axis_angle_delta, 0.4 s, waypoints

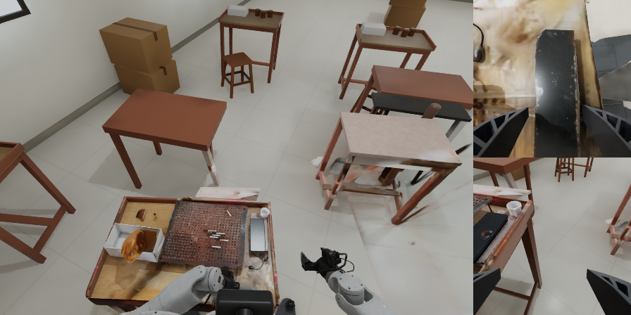R 359 -304 157, 78 23 -58, 26 -96 -3, 89. L 234 39 26, 11 -35 -93, -99 8 -14, 68. Camera -64 22 1205, 68 2 -74, 4 -100 2

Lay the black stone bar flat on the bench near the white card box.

right gripper: 8.9
left position: -0.1 -0.3 -0.5; rotation: -0.72 0.68 -0.14 0.2; gripper: 2.7
